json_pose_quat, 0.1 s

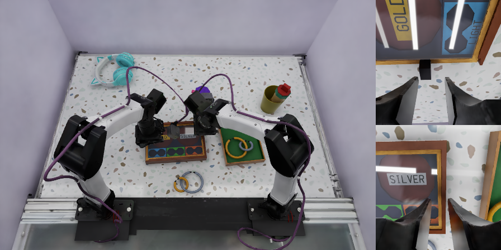R 289 -48 61, 40 5 -92, 7 -100 -2, 27. L 253 184 54, -3 -6 -100, -100 -7 3, 37. Camera -170 24 964, 48 -1 -88, 0 -100 1
{"right": {"position": [0.289, -0.048, 0.061], "rotation": [0.017, -0.978, -0.032, -0.204], "gripper": 0.027}, "left": {"position": [0.253, 0.184, 0.054], "rotation": [0.030, 0.731, -0.681, 0.010], "gripper": 0.037}}

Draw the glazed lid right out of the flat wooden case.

{"right": {"position": [0.285, -0.053, 0.045], "rotation": [0.014, -0.979, -0.033, -0.200], "gripper": 0.026}, "left": {"position": [0.260, 0.179, 0.043], "rotation": [0.029, 0.732, -0.680, 0.022], "gripper": 0.036}}
